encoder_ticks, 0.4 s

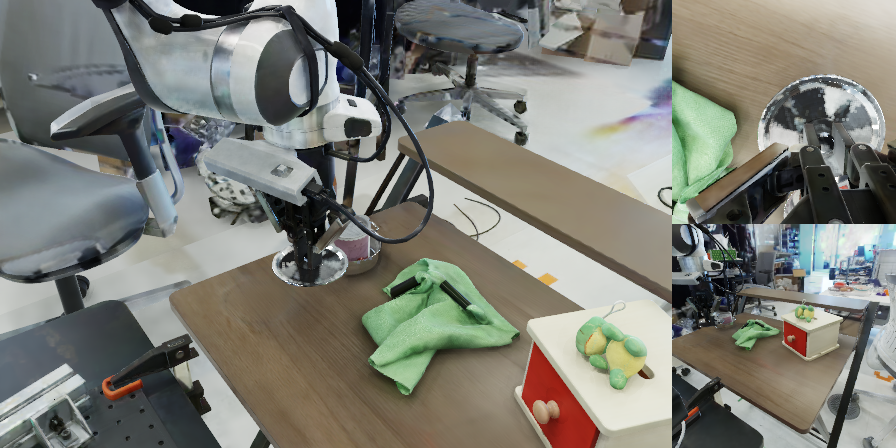R joints 0 27 17 -125 -19 150 11, 533 172 82, 1 -1 -100, -36 93 -2, 17. Camera 205 -400 553, 46 71 -54, 84 -54 0
2045,2353,2243,629,1830,3758,2173,17

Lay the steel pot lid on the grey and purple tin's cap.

2091,2502,2254,929,1844,3598,2156,0
